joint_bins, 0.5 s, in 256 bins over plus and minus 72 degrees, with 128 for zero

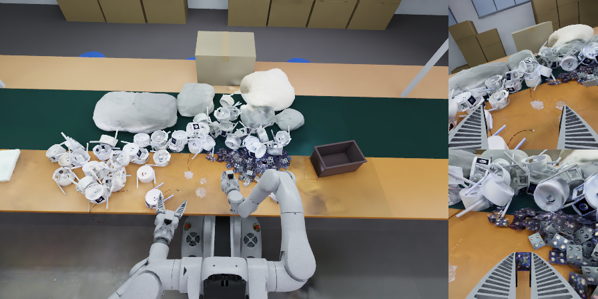R joints 18 0 -159 -112 144 55 -39, 604 -13 51, 79 14 -60, 18 -98 0, 21. L joints 167 45 -24 -165 -27 19 33, 370 253 227, 94 -2 -35, -12 -95 -28, 118. Camera -92 16 1373, 55 -1 -83, 1 -100 2

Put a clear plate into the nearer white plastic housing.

143 155 108 132 89 88 115 39 128 128 128 128 128 128 128 251
